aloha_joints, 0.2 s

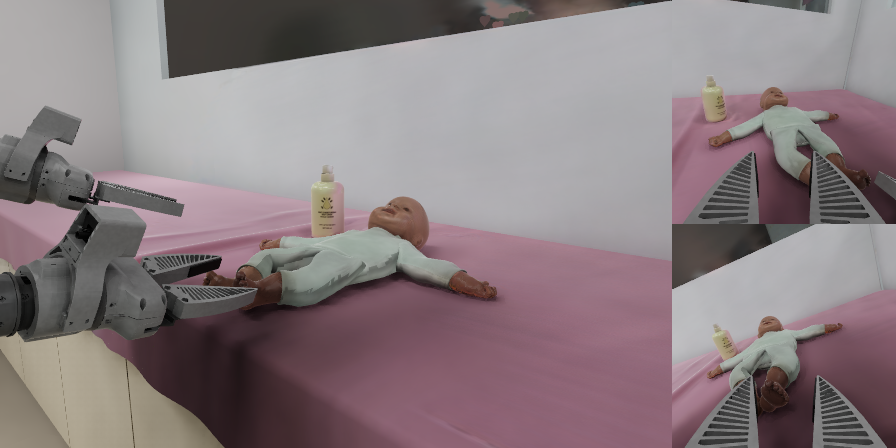R joints -104 6 -17 -107 5 27 -2, 367 -79 76, 98 7 -16, 1 -94 -35, 70. L joints 107 5 1 -144 1 16 -16, 395 114 148, 89 -34 -32, -34 -94 3, 64. Camera 17 -610 275, 71 68 -20, 69 -72 0
[1.866, 0.092, 0.022, -2.516, 0.021, 0.271, -0.272, 0.54, -1.810, 0.100, -0.293, -1.864, 0.083, 0.473, -0.028, 0.58]

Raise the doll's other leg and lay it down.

[1.845, 0.117, -0.045, -2.615, -0.007, 0.398, -0.318, 0.55, -1.719, 0.099, -0.332, -1.705, 0.109, 0.588, -0.047, 0.58]
